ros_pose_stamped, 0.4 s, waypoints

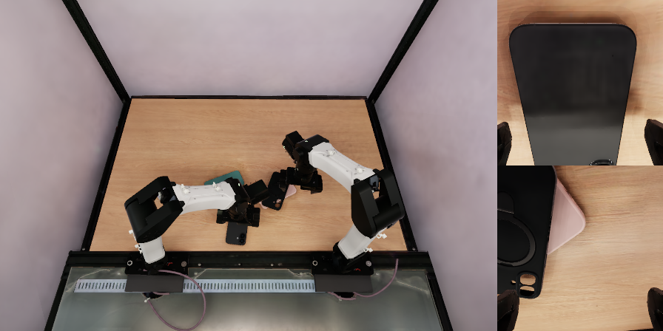R 240 -171 85, -8 0 -100, -12 -99 1, 93. L 146 37 24, 1 -2 -100, -10 -99 1, 93. Camera -162 10 962, 49 -1 -87, 0 -100 1
right_pose: {position: {x: 0.2397, y: -0.1710, z: 0.0850}, orientation: {x: 0.997, y: -0.062, z: -0.039, w: 0.001}}
right_gripper: {position: 0.0929}
left_pose: {position: {x: 0.1462, y: 0.0372, z: 0.0236}, orientation: {x: 0.999, y: -0.052, z: 0.005, w: 0.008}}
left_gripper: {position: 0.0933}

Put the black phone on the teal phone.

right_pose: {position: {x: 0.2397, y: -0.1709, z: 0.0850}, orientation: {x: 0.997, y: -0.067, z: -0.034, w: 0.000}}
right_gripper: {position: 0.0934}
left_pose: {position: {x: 0.1427, y: 0.0407, z: 0.0158}, orientation: {x: 0.998, y: -0.060, z: -0.002, w: -0.001}}
left_gripper: {position: 0.0938}
